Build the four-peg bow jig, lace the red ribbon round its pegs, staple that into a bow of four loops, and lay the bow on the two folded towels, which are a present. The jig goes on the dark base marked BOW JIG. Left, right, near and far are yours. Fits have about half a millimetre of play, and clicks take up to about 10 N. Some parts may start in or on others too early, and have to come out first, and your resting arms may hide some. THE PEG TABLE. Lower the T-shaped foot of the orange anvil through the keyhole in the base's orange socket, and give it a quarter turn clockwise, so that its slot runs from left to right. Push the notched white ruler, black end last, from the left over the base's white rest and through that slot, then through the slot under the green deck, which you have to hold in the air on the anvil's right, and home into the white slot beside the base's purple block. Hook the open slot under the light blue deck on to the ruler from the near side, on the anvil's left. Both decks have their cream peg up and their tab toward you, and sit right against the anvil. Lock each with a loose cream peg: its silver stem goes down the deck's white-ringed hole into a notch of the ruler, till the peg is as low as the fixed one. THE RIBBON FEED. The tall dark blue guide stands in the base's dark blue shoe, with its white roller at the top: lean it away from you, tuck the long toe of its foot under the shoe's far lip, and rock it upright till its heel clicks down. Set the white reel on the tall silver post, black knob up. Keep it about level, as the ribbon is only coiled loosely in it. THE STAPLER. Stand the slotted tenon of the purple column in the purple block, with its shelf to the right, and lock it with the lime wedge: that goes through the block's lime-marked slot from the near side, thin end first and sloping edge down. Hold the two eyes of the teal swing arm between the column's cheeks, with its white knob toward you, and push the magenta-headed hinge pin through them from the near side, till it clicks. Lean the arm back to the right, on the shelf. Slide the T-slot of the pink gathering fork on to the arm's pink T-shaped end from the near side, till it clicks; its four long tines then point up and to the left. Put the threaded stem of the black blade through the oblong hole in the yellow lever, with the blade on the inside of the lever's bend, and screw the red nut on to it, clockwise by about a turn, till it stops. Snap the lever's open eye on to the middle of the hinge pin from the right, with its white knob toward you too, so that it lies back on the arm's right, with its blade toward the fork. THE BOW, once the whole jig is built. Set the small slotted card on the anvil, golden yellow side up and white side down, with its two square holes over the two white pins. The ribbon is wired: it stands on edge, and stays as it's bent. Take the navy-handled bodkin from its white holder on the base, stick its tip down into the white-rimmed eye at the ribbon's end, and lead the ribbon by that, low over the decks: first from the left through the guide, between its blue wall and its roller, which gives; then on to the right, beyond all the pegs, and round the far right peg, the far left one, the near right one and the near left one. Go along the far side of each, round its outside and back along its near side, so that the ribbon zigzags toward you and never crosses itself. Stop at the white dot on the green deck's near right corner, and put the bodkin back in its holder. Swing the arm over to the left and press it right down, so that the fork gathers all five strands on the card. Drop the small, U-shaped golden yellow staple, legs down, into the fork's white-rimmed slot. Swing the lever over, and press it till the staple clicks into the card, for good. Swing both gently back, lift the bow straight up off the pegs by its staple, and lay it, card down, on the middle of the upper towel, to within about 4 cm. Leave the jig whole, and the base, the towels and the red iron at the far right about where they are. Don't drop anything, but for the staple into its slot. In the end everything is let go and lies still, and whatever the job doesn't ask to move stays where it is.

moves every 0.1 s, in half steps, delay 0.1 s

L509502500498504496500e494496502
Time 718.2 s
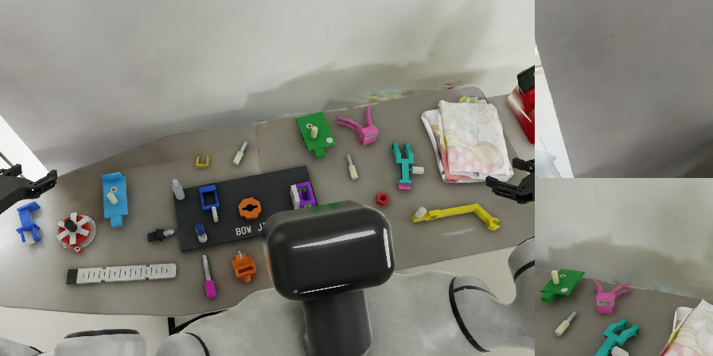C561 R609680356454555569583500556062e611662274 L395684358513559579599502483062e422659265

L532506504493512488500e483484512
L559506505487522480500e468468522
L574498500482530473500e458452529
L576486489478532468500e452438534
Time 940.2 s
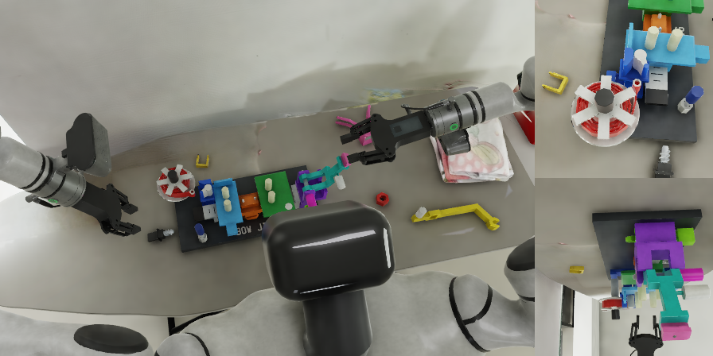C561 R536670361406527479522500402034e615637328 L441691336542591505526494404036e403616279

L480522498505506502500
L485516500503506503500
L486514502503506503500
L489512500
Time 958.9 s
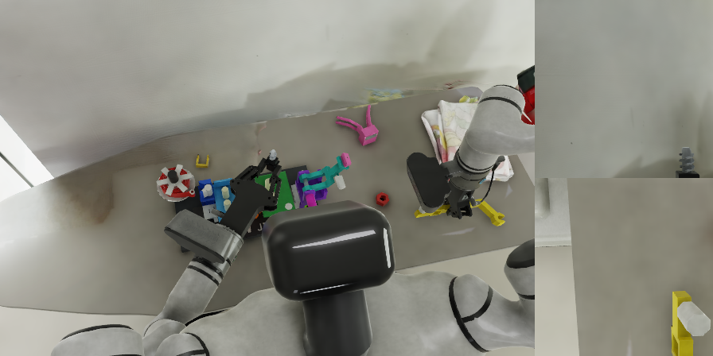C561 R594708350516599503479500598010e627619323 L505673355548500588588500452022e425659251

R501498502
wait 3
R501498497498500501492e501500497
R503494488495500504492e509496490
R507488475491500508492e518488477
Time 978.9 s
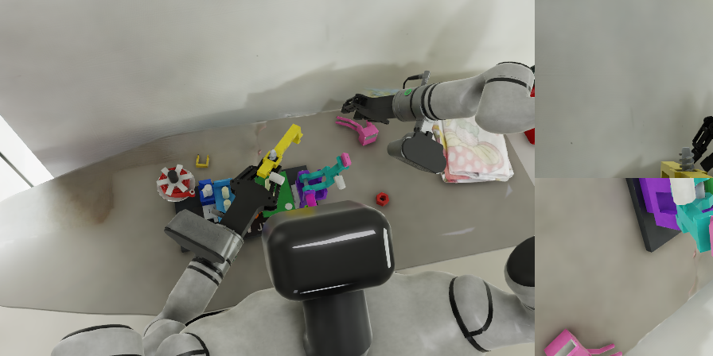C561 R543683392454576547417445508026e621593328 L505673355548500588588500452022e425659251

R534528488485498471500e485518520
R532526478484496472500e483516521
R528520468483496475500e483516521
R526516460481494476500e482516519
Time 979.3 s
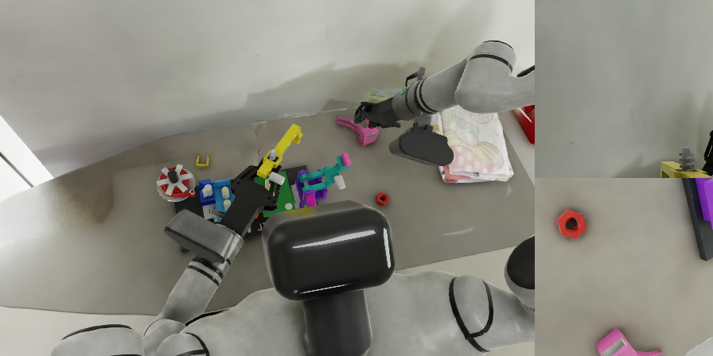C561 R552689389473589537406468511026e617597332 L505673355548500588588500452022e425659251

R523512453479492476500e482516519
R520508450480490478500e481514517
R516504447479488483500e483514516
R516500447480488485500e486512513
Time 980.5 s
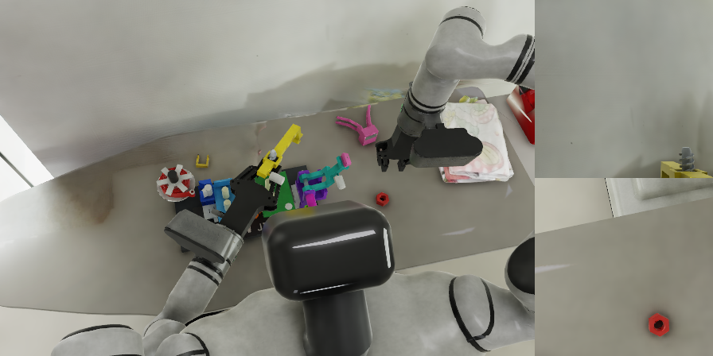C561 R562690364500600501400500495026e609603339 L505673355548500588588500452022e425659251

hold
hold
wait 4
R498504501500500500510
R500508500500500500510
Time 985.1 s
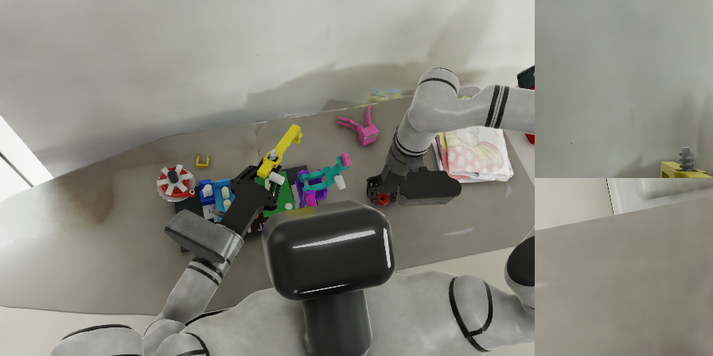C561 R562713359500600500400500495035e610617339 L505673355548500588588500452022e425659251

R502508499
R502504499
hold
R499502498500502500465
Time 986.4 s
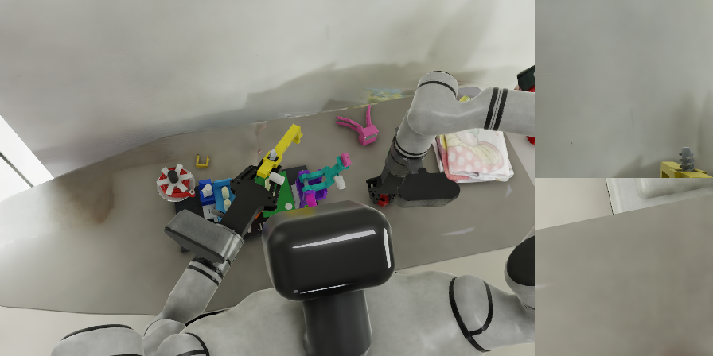C561 R562715358500600500400500495024e610618339 L505673355548500588588500452022e425659251

R500476500
R500468504
R500468504
R502468504
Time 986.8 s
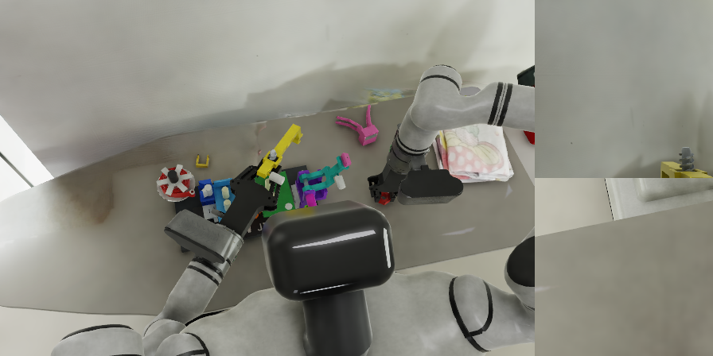C561 R562711358500600500400500495024e610616339 L505673355548500588588500452022e425659251

R502478504
R501490506500458500490
R500496504500414500490
R502498504502404499490
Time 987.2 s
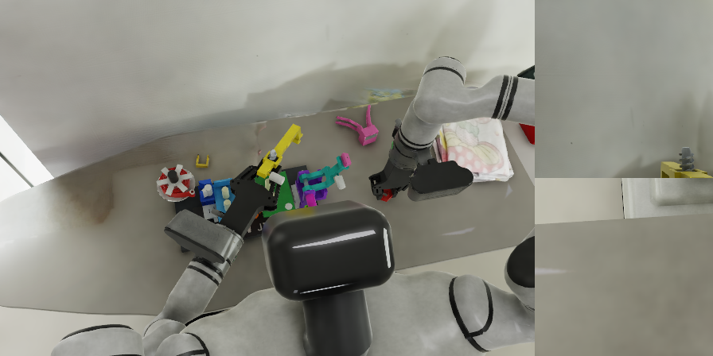C561 R562707358500600499404500472024e610613339 L505673355548500588588500452022e425659251

R499498503502404499490
R500496504501404502490
R500496504501404502490
R502498504500406500490
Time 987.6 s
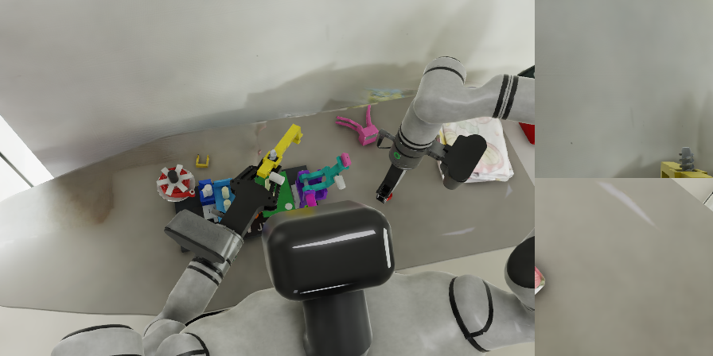C561 R562707358500600500440500420024e610613339 L505673355548500588588500452022e425659251

R501498502500404500490
R499498503502404499490
R499498503502404499490
R497498503500446500490
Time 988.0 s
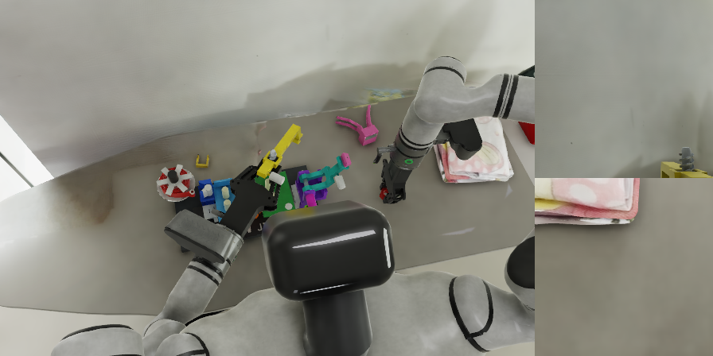C561 R563707358500600500519500402024e610612339 L505673355548500588588500452022e425659251

R498498505500490500490
hold
hold
hold
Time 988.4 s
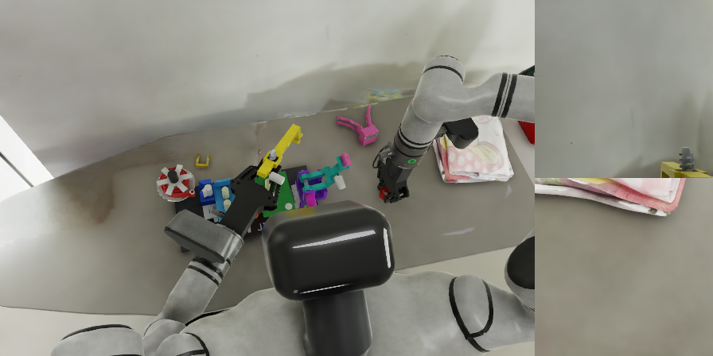C561 R562707358500600500532500405024e610612339 L505673355548500588588500452022e425659251

R501496506e498498501
R497490519502496499490e492496506
R491482534506492498490e481492511
R483472551507488495490e469490518
R478464560507486495490e458486523
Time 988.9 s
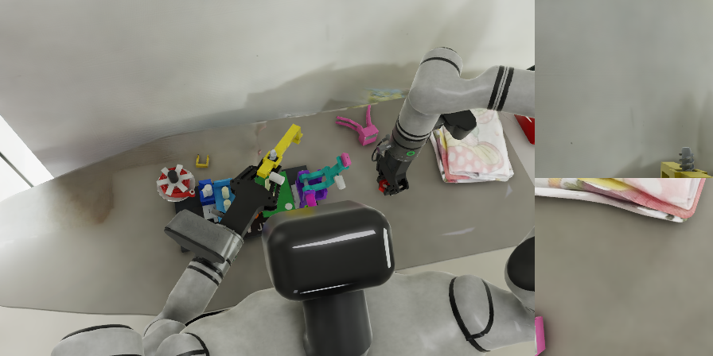C561 R562705363502600502536501407024e607611341 L505673355548500588588500452022e425659251

R469454564505484496490e449482524
R462444564504482494490e439478524
R451434563505480496490e432474523
R442426553503478497490e426470519
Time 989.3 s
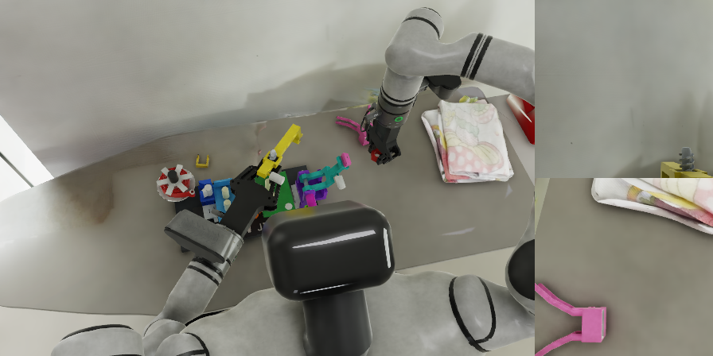C561 R557696376506600505547502412024e596607345 L505673355548500588588500452022e425659251

R439422540499478498490e421466515
R431418526497476499490e419462509
R427416512496474502490e416462502
R423416499494472502490e417462495
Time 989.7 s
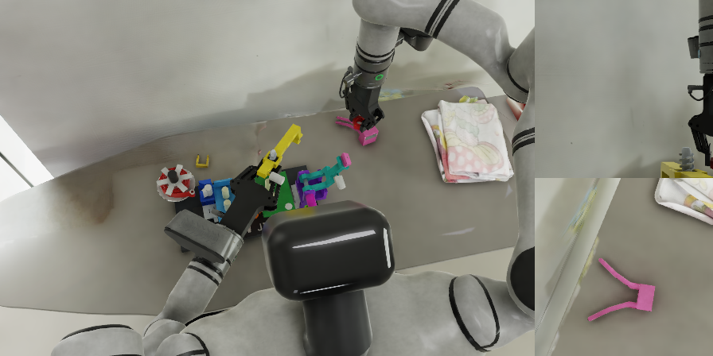C561 R547682384507600506559500419024e583601348 L505673355548500588588500452022e425659251

R424418485493474503490e419460489
R423422473492472506490e423462483
R428428464492472508490e431464477
R436436458492476508490e437468475
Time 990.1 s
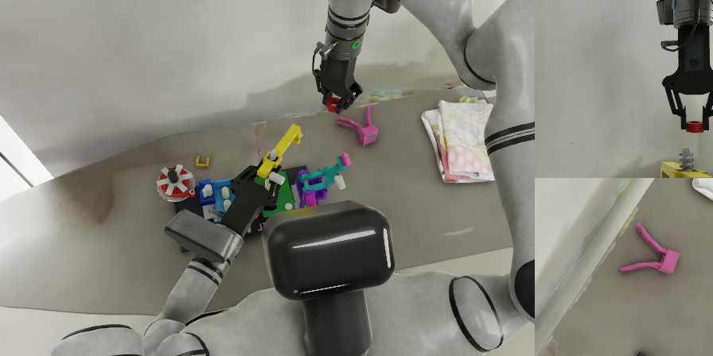C561 R531664381503600501575498434024e565593345 L505673355548500588588500452022e425659251

R441442456492478508490e442472473
R451450458492478506490e447476473
R460460463493482505490e455480476
R469472470495488504490e473486483
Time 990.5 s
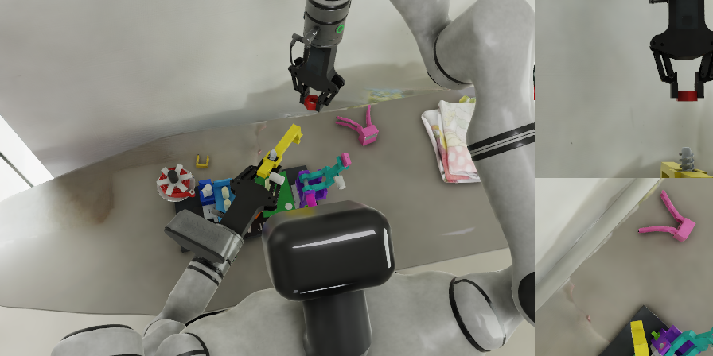C561 R521654374498600496584499446024e555587341 L505673355548500588588500452022e425659251

R483484481497492503490e487492490
R494494492e497496497
hold
hold
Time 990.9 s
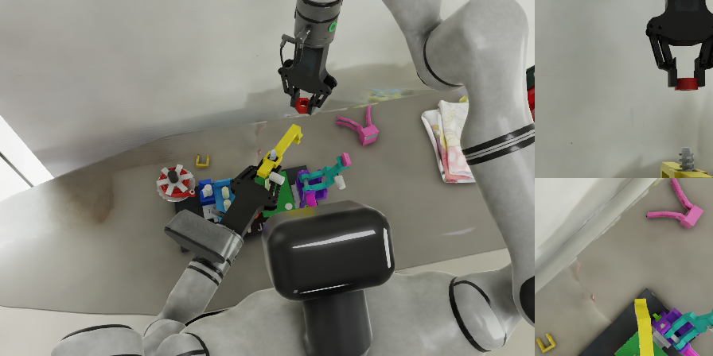C561 R517650370497600493587500451024e551586339 L505673355548500588588500452022e425659251

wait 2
R491504495500496500490e500502500
R472516481499484503490e502508504
R452528460496468506490e506514508
R445536443493462509490e507516510
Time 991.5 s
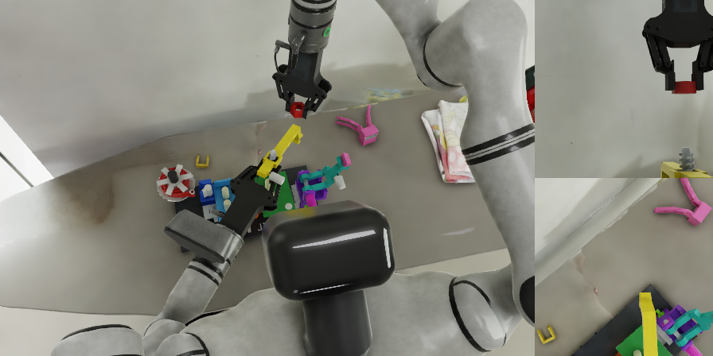C561 R513652367496600493591500458024e551586339 L505673355548500588588500452022e425659251

R450534441492466508490e507516510
R469522459493478505490e502512506
R486510482497490503490e502506504
R496504495
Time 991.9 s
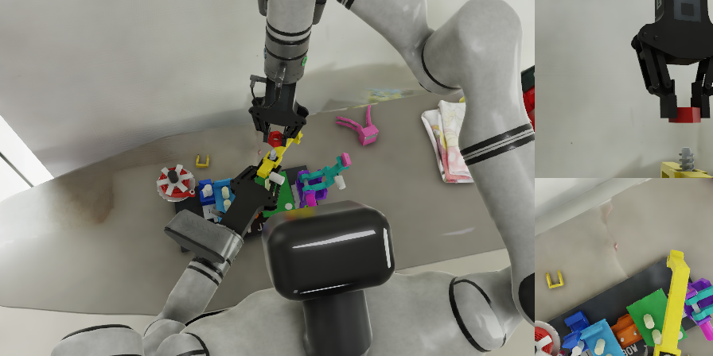C561 R505657358494599488597503477024e552589341 L505673355548500588588500452022e425659251

hold
hold
hold
hold
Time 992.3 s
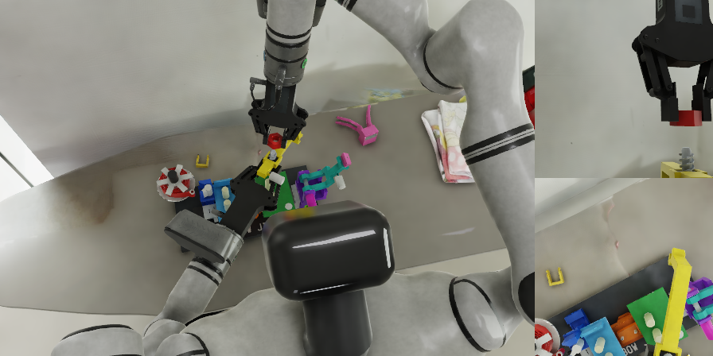C561 R505658357494599487597504478024e553589341 L505673355548500588588500452022e425659251

R498502501
R500506500
R499510498
R499510498
R499510498
R499510498
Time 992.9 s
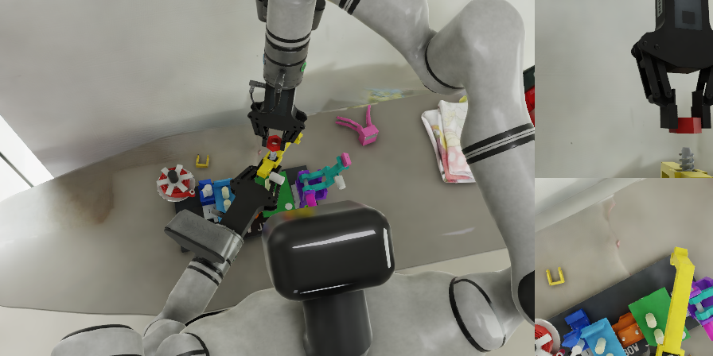C561 R505659357493599487597504478024e554590342 L505673355548500588588500452022e425659251

R500508500
R500504500
hold
hold
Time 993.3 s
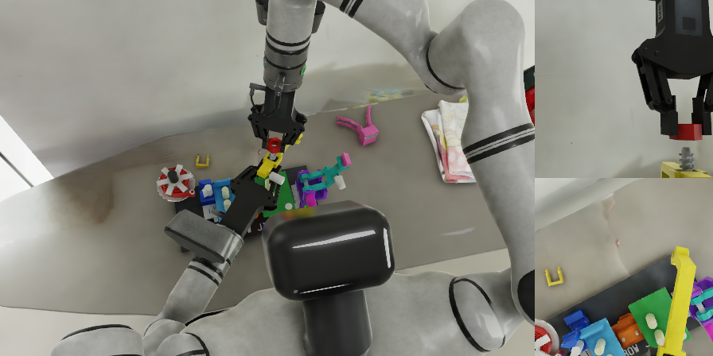C561 R505661357493599487597504478024e554591342 L505673355548500588588500452022e425659251

hold
R499502498500500500507
hold
R499504498
R499508498
R499510498
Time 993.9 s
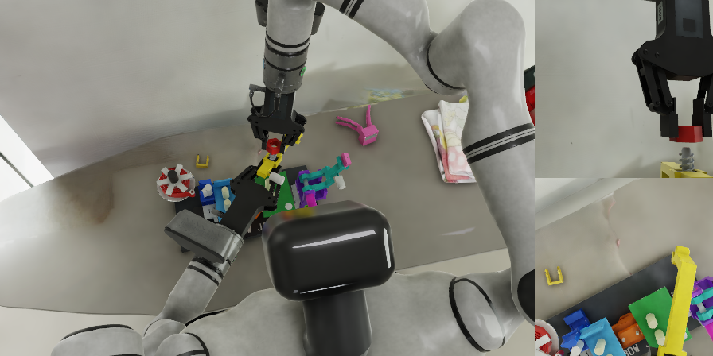C561 R505661357493599487597504478024e554591342 L505673355548500588588500452022e425659251

R500508500
R500508500
R499508498
R499510498
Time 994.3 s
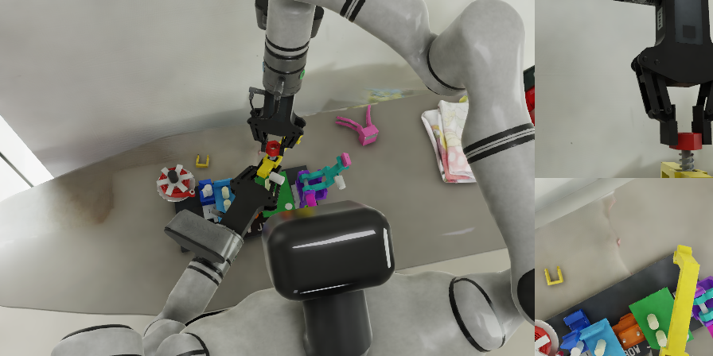C561 R505663356493599487597504478024e555592343 L505673355548500588588500452022e425659251

R500508500
R502510499
R502512499
R502512499
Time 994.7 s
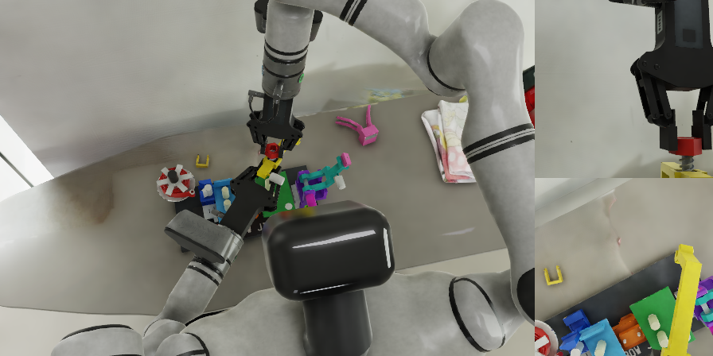C561 R504664356493599487597504478024e555592343 L505673355548501588588500452022e425659251

R502510499 L501494502
R502506499 L501492502
R502504499 L501490502
R502504499 L501490502
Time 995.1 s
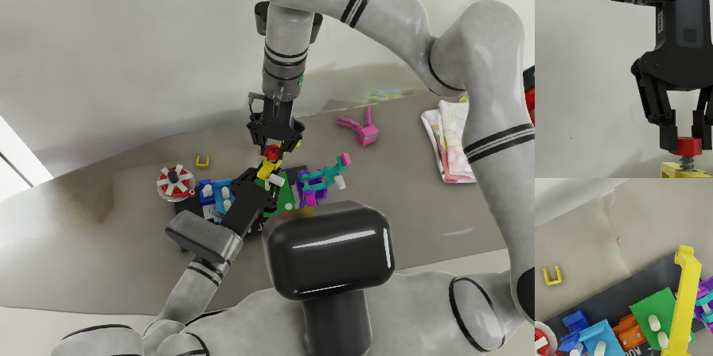C561 R504665356493599487597504478024e556593343 L505674355548501588588500452022e425659251

R502504499 L501492502
R500504500 L501492502
R500504500 L501492502
R502506499 L500494500
R501506497 L500494500
R501506497 L500494500
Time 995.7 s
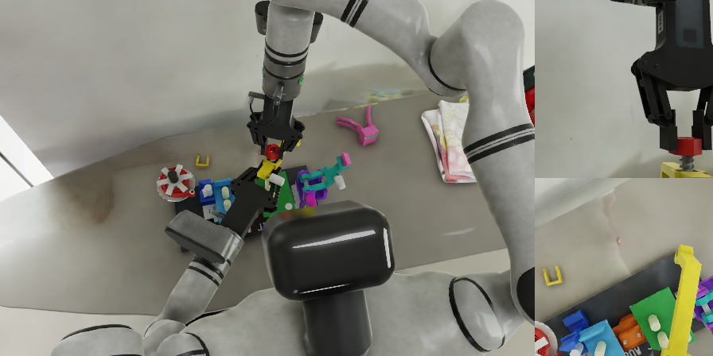C561 R504665356493599487597504478024e556593343 L505674355548501588588499452022e425659251

R500506500 L500494500
R500506500 L500494500
R502506499 L500496500
R501506497 L500496500
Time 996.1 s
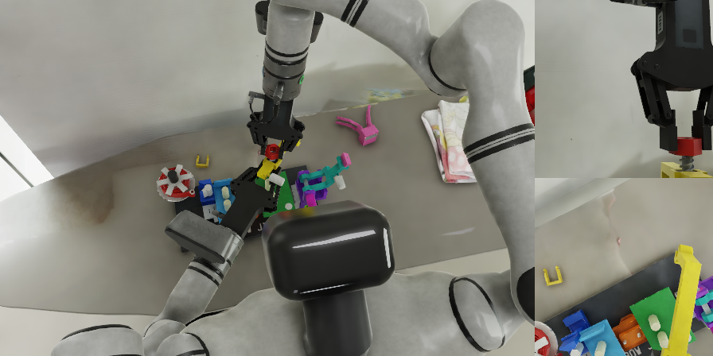C561 R504665356493599487597504477024e556593343 L505674355548501588588500452022e425659251

R502506499
R500506500
R500506500
R502508499
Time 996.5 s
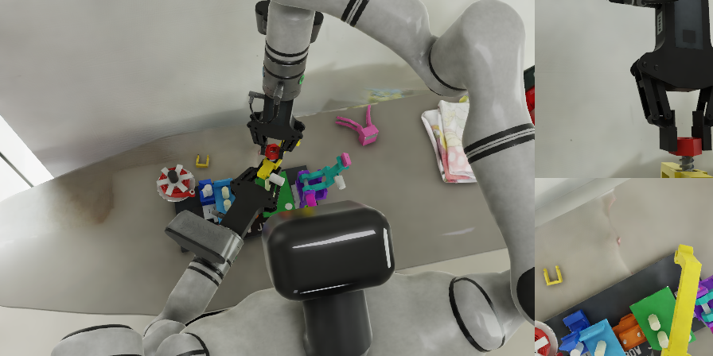C561 R504664356493599487597504477024e556593343 L505674355548501588588500452022e425659251

R502508499
R502508499
R502508499
R502508499
